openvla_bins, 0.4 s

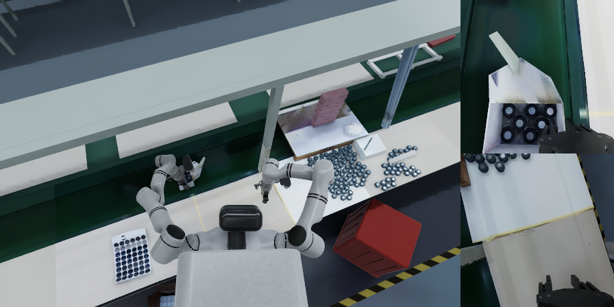R 173 224 1341, 1 51 86, 9 85 -51, 42. L -250 182 1496, 19 46 87, 38 78 -50, 25. Camera 1409, -2 -51 -86

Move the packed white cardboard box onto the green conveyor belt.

128 128 128 128 128 128 172 127 116 95 128 128 128 101
